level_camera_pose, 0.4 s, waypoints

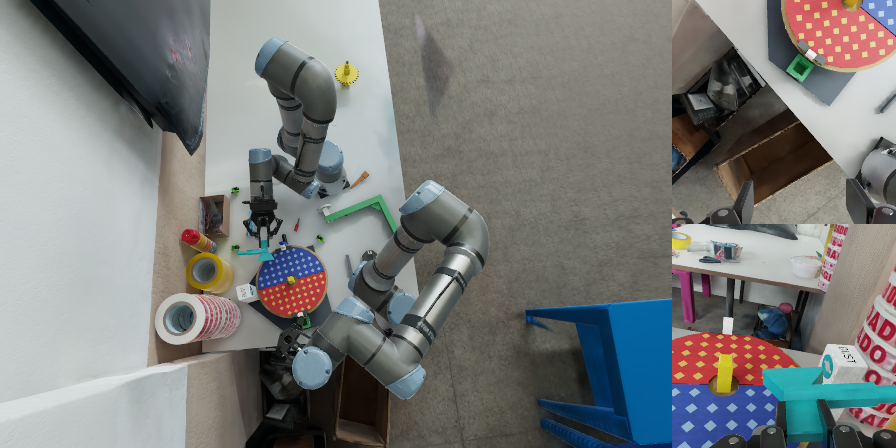R -250 1224 263, 1 43 -90, -97 -23 -12, 25. L -47 1038 -83, 0 100 1, 58 -1 82, 66. Camera 1429, 0 96 26, 100 0 0
R437806316501543410403477488025 L488760229500600501558499582066

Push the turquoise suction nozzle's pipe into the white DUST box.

R449818294524528407403499475000
